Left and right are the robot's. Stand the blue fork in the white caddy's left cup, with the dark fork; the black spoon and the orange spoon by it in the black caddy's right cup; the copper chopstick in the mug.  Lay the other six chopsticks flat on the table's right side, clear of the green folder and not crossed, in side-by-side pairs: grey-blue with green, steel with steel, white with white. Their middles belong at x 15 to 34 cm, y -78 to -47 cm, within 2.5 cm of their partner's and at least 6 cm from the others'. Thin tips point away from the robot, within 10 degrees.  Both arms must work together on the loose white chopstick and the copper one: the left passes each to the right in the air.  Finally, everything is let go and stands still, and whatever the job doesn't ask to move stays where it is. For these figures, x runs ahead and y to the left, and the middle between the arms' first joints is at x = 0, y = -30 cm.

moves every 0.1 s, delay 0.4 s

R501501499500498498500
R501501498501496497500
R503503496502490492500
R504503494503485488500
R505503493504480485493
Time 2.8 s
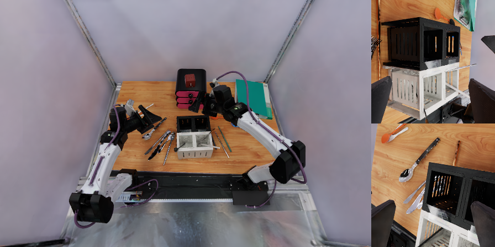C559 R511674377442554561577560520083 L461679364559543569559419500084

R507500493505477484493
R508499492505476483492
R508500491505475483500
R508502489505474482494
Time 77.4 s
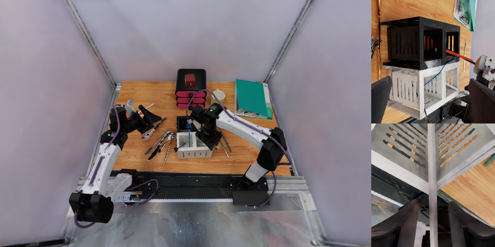C559 R531699337499600498571502571032 L461679364559543569559419500084

R502499497
R502499499
hold
hold
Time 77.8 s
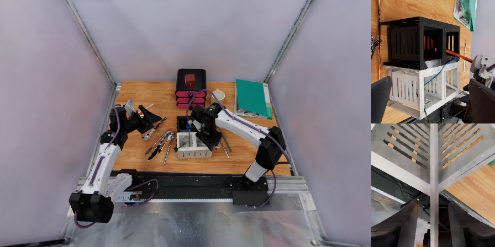C559 R532700336499600494571505570032 L461679364559543569559419500084

hold
hold
R500500502502500499493
R501500502502501498493
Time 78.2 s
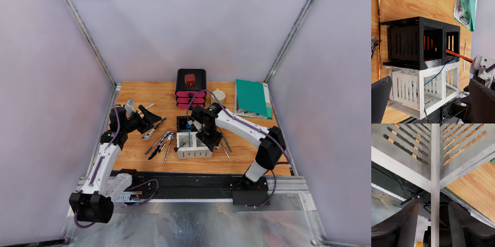C559 R532700335499600492571506570032 L461679364559543569559419500084

R501500502502501499469
R500500502502501499473
R500500502502501499484
R500500501501501499494
R500500501501501499494
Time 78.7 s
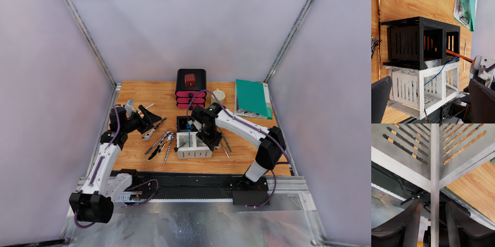C559 R532700335500600492571506570021 L461679364559543569559419500084

R500500501501501499494
hold
R501495501
R502490500500500499494
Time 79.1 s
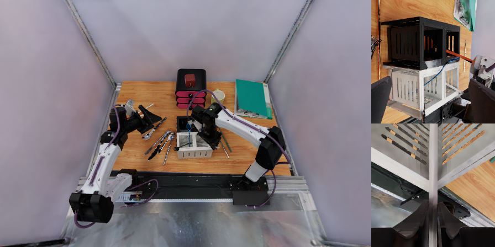C559 R532700335500600492571505570007 L461679364559543569559419500084

R506477494500501500494
R510464488501502501494
R513459479504505508494
R516457472508508514494
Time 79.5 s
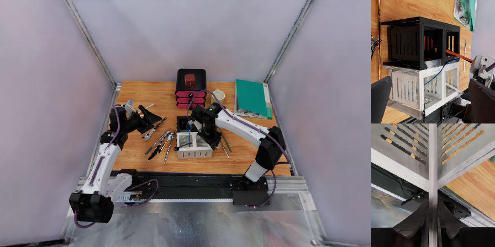C559 R532700335500600493572505569007 L461679364559543569559419500084

R518459466512510519494
R517465462512511521494
R514473462510511521494
R511476465510512521494
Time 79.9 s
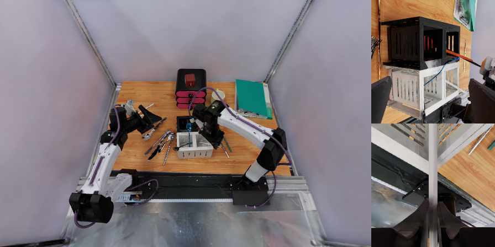C559 R535693334499600495574504567007 L461679364559543569559419500084

R517485470510513519494
R524492473512514516494
R531504482511514510494
R534511490511513506494
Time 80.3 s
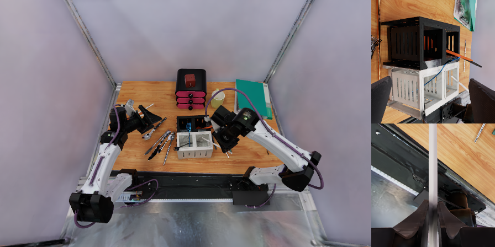C559 R542681323480597512580509559007 L461679364559543569559419500084

R536517496509513502494
R535522506509512500494
R534524515510512499494
R532525521511510499494
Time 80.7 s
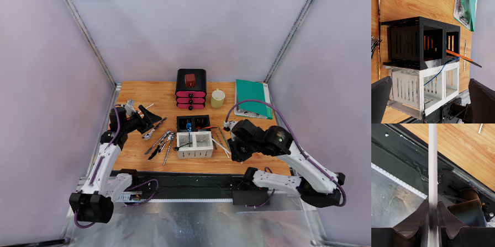C559 R551679314467591527585516551007 L461679364559543569559419500084

R524523525512504500494
R517521530513498501493
R513520535515493501494
R505513532515488501493
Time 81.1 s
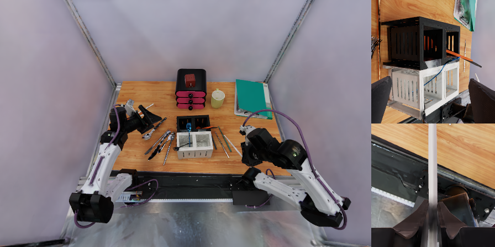C559 R565687315476589540594511532007 L461679364559543569559419500084

R506512535517489501493
R509511538519491500493
R516516542519497500493
R513510537517496499493
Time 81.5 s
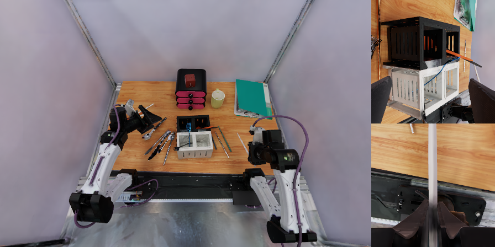C559 R575696320487588546599507514007 L461679364559543569559419500084

R514509540518496498493
R517509543519498497493
R522516545519502498493
R518510539517501498493
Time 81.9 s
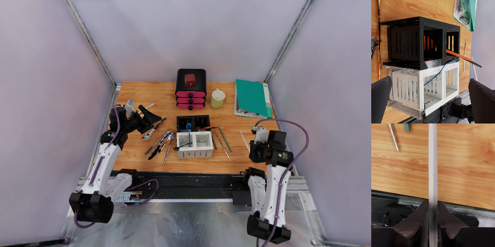C559 R580704326489585552599506512007 L461679364559543569559419500084

R519509541517501497493
R521509543518501497493
R525515545518503497493
R523520540514504498494
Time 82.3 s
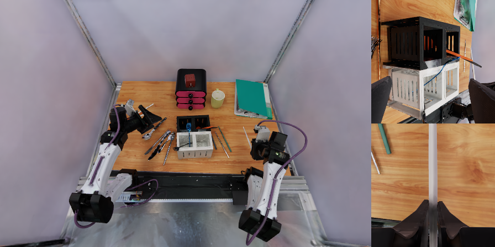C559 R585711333493581559600504507007 L461679364559543569559419500084

R519518537513502497493
R514513532512500496493
R511510526510499496493
R508507522508499496493
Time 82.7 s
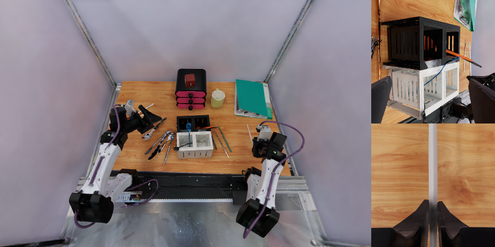C559 R591719340498577564600502501007 L461679364559543569559419500084

R506506518507498496493
R504505516506498497493
R503504514505497497493
R502502514506497498493
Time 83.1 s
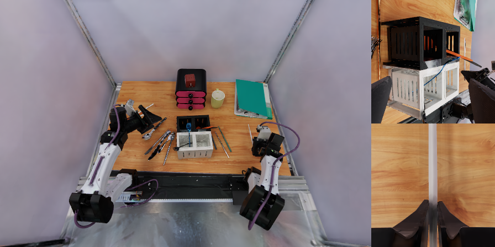C559 R594727345500576565600502498007 L461679364559543569559419500084

R501502513506497498493
R500503512506497498493
R500501511506497498493
R500499512506497498493
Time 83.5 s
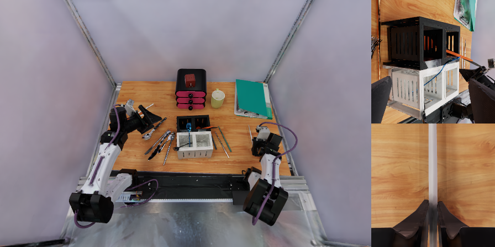C559 R595731346501577564600501496007 L461679364559543569559419500084

R500497511506497498493
R499496511506496498493
R499496510506496499493
R498496510506496499493
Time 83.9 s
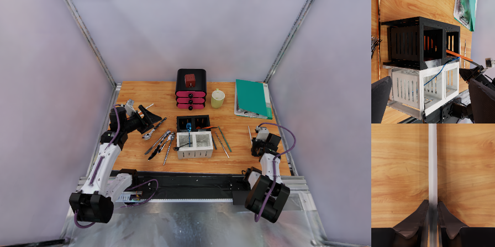C559 R596733346502577563600501496007 L461679364559543569559419500084

R498496509506496499493
R498496509505496499493
R497497507504497500493
R497498504502497501493
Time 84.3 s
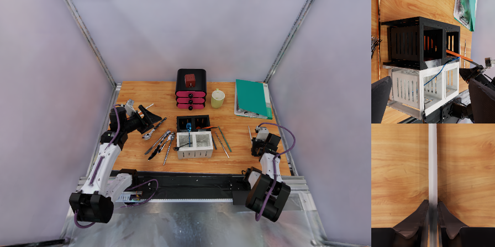C559 R596734347502577563600500496007 L461679364559543569559419500084

R498498502
hold
hold
hold
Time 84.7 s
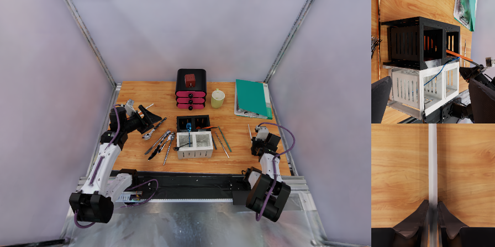C559 R596733349502575566600500498007 L461679364559543569559419500084

hold
hold
R500500500500501500514
R500500500500501500509
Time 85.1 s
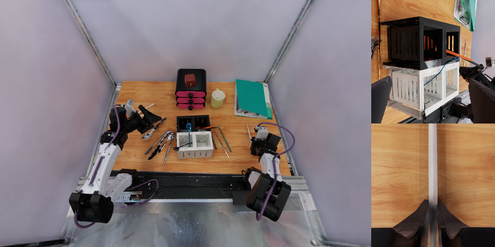C559 R595733349500575567600501500007 L461679364559543569559419500084

R500500500500501500508
hold
hold
hold
R501499499
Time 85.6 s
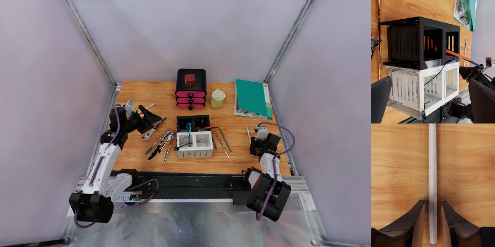C559 R595733349500575567600500500016 L461679364559543569559419500084

R501498499
R497488500499500499500
R493480500498499499500
R479477502496496499500
R469475505495493499500
R466482503494494500500
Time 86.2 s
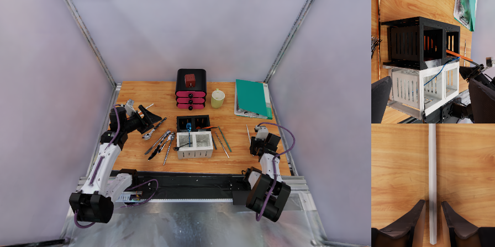C559 R595733349500574567600500500016 L461679364559543569559419500084

R465490500492495500505
R466493500492497499505
R461493503493496498500
R475492505495499498500
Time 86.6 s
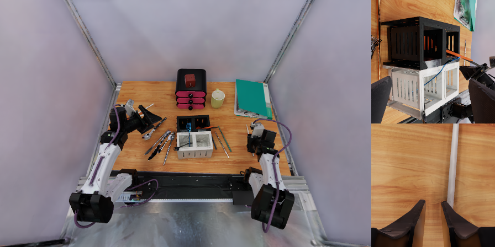C559 R587727351495575566600499509016 L461679364559543569559419500084

R476494506495500498500
R474493507495500498500
R466491508496497497500
R471490509498497498500
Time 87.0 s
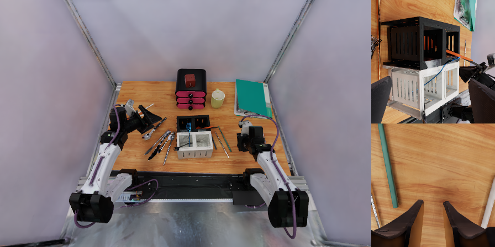C559 R573725351487579560598500521020 L461679364559543569559419500084

R479493508498499498505
R484496508499500498505
R483497509499498498500
R482497508499497499500
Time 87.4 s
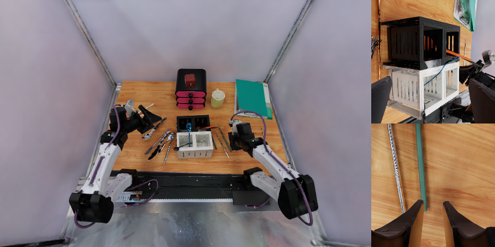C559 R563726351485584553596500528020 L461679364559543569559419500084

R485495510500498499500
R487493512
R490492512
R493495511503499500500
